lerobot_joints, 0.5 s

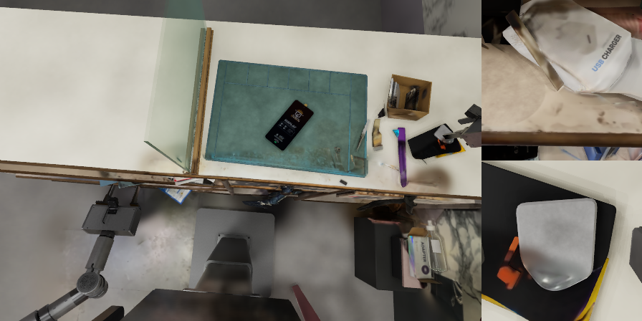R joints 156 -41 -105 -59 50 118 -57, 528 -630 312, 13 12 -98, 72 -70 1, 60. L joints -39 -62 128 -121 91 47 -99, 290 384 130, 90 2 -44, 2 -100 1, 80. Camera 250 -24 997, 20 1 -98, 8 -100 0
{"right_j1.pos": 155.7, "right_j2.pos": -41.2, "right_j3.pos": -105.0, "right_j4.pos": -59.2, "right_j5.pos": 49.7, "right_j6.pos": 117.9, "right_j7.pos": -57.1, "right_grip.pos": 75, "left_j1.pos": -38.7, "left_j2.pos": -62.0, "left_j3.pos": 128.2, "left_j4.pos": -121.0, "left_j5.pos": 91.4, "left_j6.pos": 46.9, "left_j7.pos": -99.1, "left_grip.pos": 100}

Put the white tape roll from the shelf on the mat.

{"right_j1.pos": 155.7, "right_j2.pos": -41.2, "right_j3.pos": -105.0, "right_j4.pos": -59.2, "right_j5.pos": 49.7, "right_j6.pos": 117.9, "right_j7.pos": -57.1, "right_grip.pos": 74, "left_j1.pos": -40.4, "left_j2.pos": -40.0, "left_j3.pos": 114.5, "left_j4.pos": -120.1, "left_j5.pos": 65.8, "left_j6.pos": 43.0, "left_j7.pos": -100.2, "left_grip.pos": 100}
